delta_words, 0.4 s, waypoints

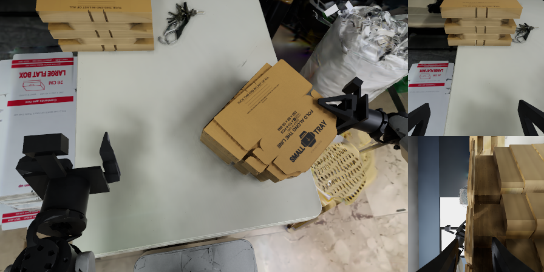R 351 480 278, -97 0 25, 0 100 -1, 33. L -163 429 141, -13 39 91, 99 -1 14, 89. Camera 598, 13 93 35, 99 -14 0

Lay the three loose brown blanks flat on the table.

R right 3 up 2 away 1 ccw 1 tipright 1 close 1
